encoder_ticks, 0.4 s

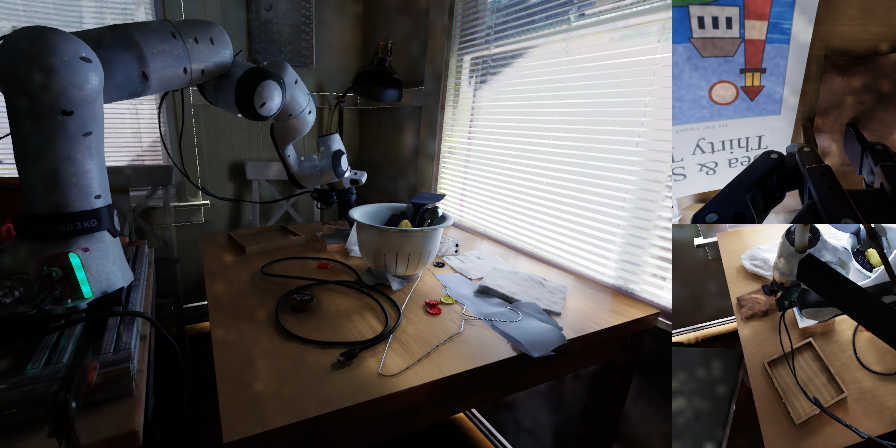R joints 21 75 14 -59 -38 148 51, 726 395 17, 34 4 -94, -4 100 2, 28. Camera 148 -682 387, 41 87 -28, 91 -42 1
2285,2897,2202,1375,1616,3730,2623,28

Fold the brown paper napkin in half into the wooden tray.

2287,2903,2203,1389,1622,3721,2618,28
